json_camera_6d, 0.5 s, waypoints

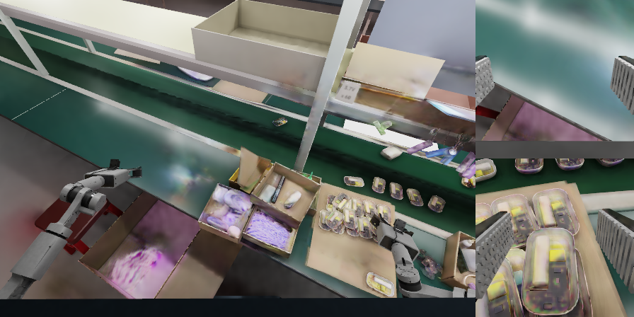R 565 234 847, 44 -16 88, 84 41 -35, 59. L -433 42 903, 0 -15 99, 100 3 0, 81. Base. Camera 882, 0 -64 -77
{"right": {"position": [0.565, 0.234, 0.847], "rotation": [0.305, -0.897, -0.319, 0.842, 0.410, -0.349], "gripper": 0.059}, "left": {"position": [-0.433, 0.042, 0.903], "rotation": [0.034, -0.989, -0.146, 0.999, 0.034, 0.005], "gripper": 0.081}, "base": [0.000, 0.000, 0.000]}

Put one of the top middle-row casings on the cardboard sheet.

{"right": {"position": [0.566, 0.238, 0.851], "rotation": [0.305, -0.898, -0.317, 0.844, 0.409, -0.347], "gripper": 0.062}, "left": {"position": [-0.433, 0.042, 0.904], "rotation": [0.038, -0.989, -0.143, 0.999, 0.038, 0.007], "gripper": 0.081}, "base": [0.000, 0.000, 0.001]}
